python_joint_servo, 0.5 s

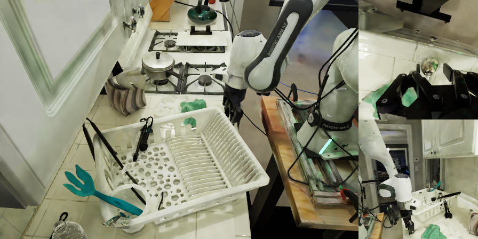R joints -11 -2 3 -169 21 170 -41, 321 -57 32, 5 6 -100, -24 97 5, 54. Camera 474 644 684, 4 -73 -68, -100 -6 0
arm.servo_j([-0.191, -0.035, 0.051, -2.957, 0.364, 2.959, -0.717])
arm.gripper.move(0.054)

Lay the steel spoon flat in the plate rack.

arm.servo_j([-0.186, 0.064, 0.068, -2.916, 0.482, 3.005, -0.832])
arm.gripper.move(0.055)
